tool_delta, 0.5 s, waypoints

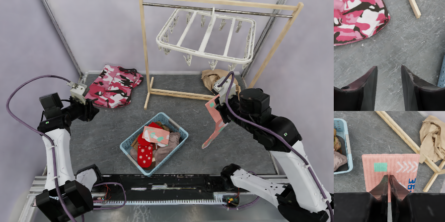R 203 532 397, -38 44 81, 78 -32 54, 2. L -316 654 467, 38 43 82, 91 -1 -42, 32. Camera 891, 2 82 57, 100 -2 0

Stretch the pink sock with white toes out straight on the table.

R523453498506504496498 L500500500500500500499
